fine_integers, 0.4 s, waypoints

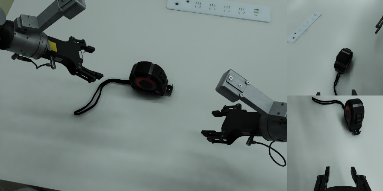R 491 -103 72, 25 63 -73, 94 -35 2, 46. L 581 189 110, 32 -62 -71, -90 -44 -2, 70. Camera 107 -17 821, 49 9 -86, 18 -98 0
49148,-10347,7244,-21267,-14955,-8515,4646,58077,18878,10987,21984,-13889,9148,7040

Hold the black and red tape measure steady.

50178,-4697,5801,-19243,-17254,-7039,4507,61162,12016,10422,20565,-15633,7948,7040
